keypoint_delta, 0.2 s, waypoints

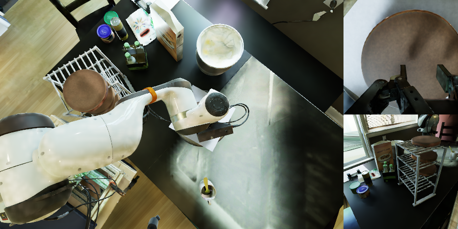R 109 792 72, 1 100 -2, -96 0 -28, 48. Camera 968, -4 99 11, 100 4 0

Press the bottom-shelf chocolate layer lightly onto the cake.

R507506501501501507493500504
